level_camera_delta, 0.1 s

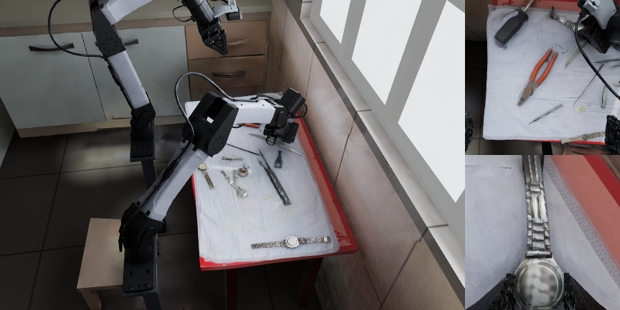R 178 869 987, 21 80 56, 93 1 -37, 35. L -29 571 1069, 47 88 7, 17 -1 -99, 94. Camera 884, 0 70 72, 100 -1 0

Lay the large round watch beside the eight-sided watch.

R504442511507500496489 L500500500
